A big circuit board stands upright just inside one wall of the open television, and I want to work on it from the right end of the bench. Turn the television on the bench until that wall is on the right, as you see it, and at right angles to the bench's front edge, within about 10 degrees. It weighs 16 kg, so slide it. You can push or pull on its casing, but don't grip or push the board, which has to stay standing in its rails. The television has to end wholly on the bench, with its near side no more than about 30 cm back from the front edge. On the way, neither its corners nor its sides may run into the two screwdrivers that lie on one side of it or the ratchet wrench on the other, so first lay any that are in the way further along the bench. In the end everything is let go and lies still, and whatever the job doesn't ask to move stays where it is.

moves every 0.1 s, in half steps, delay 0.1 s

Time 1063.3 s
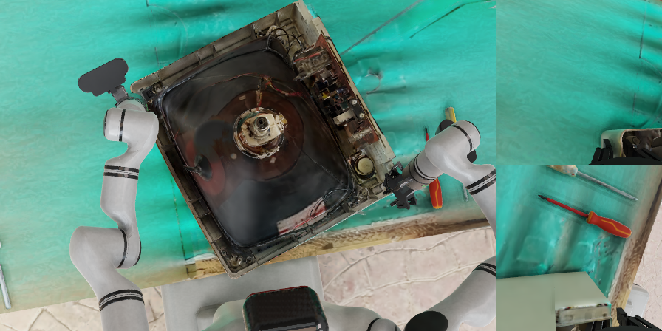C583 R608836260495596474547479414022e640750237 L468842320497594535589487543022e465763239

R531496460488498491500 L564486528508504484500
R531496459488498493500 L565480526510506485500
R531500459486500492500 L566476524510506485500
R530504456486500492500 L568476525510506485500
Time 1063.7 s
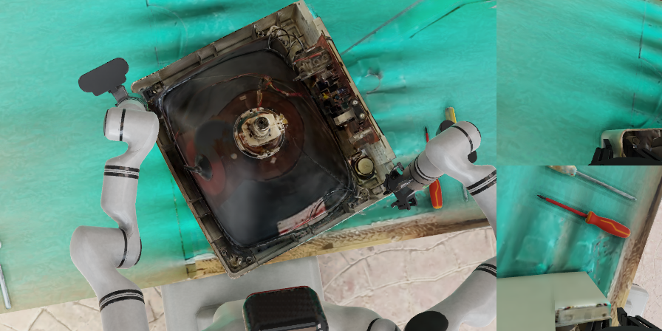C583 R608836259495596474547479414023e640750237 L468842320497594535589487544022e465763239

R530504456488500493500 L567480526508506486500
R530500456488500493500 L569482527508506486500
R530496456486500492500 L570486530510506485500
R532492457486500492500 L570484530510506485500
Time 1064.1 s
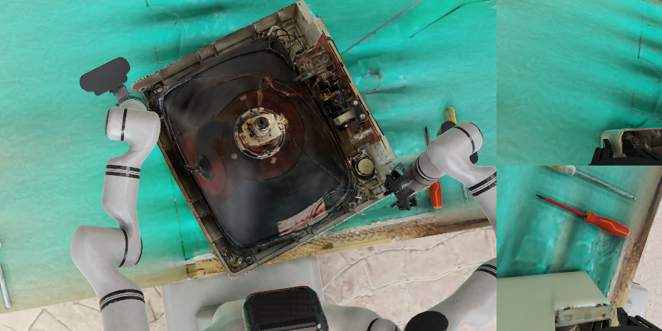C583 R608836259494596474547480414023e640750236 L468842320496594535589487543023e465763239

R531494454486500492500 L571480528510508485500
R532498452486502492500 L571476526510508485500
R532502452486502492490 L580478532513508484500e508502501
R531504450486500492490 L574480529510508485500
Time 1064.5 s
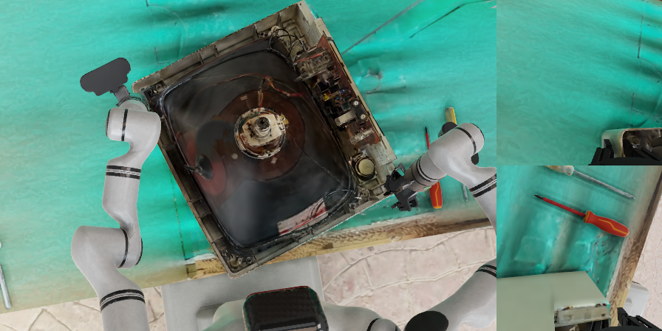C583 R608836258493596474546480413022e641750236 L469842320496593535590488542022e465763239

R532500450485500490500 L570482530511506483500
R532500452484500492500 L570482530511506483500
R532500452484500492500 L569480527510506485500
R532498452486500492500 L570476525510506485500
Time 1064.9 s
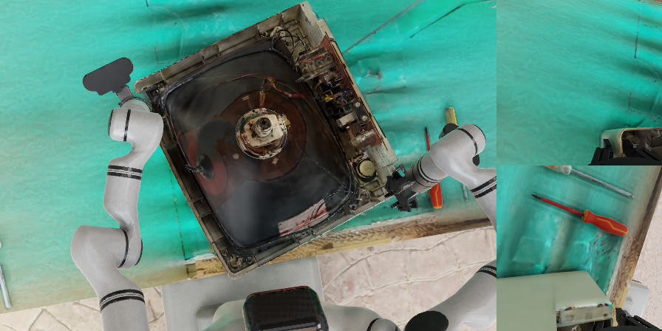C583 R608836258493596474546480413019e641750235 L469842320496593535590488542022e465763239

R532496450486500492509 L571472526510508485500
R532496452486500492500 L569478527510508485500
R528496457486500492500 L564484528510506487500
R527496459486500492500 L564484528510506487500
